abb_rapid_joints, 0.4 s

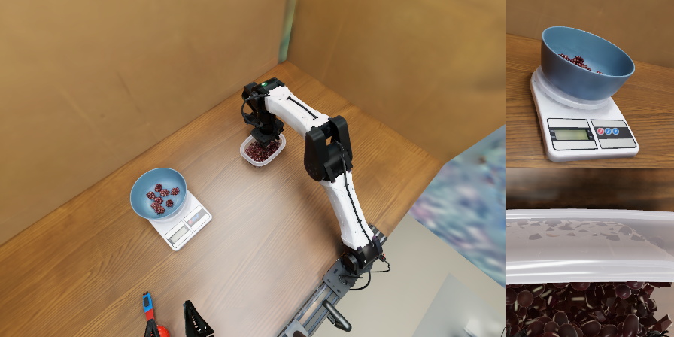R joints -10 142 129 -81 5 -13, 460 -353 54, -6 -9 -99, 5 -100 8, 40. L joints -7 1 1 -4 14 -19, 232 177 181, 93 -36 -9, -31 -88 35, 89. Camera 152 25 766, 33 -33 -88, -68 -73 1
T_ROB_R: MoveAbsJ [-10.5,142.1,128.7,-80.5,4.9,-12.5], vmax, fine, tool0;
T_ROB_R: g_MoveTo 40.4;
T_ROB_L: MoveAbsJ [-7.0,1.4,1.1,-4.5,14.2,-19.4], vmax, fine, tool0;
T_ROB_L: g_MoveTo 89.2;

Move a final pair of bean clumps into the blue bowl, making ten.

T_ROB_R: MoveAbsJ [-9.6,118.0,103.7,-67.6,-3.0,-14.9], vmax, fine, tool0;
T_ROB_R: g_MoveTo 37.3;
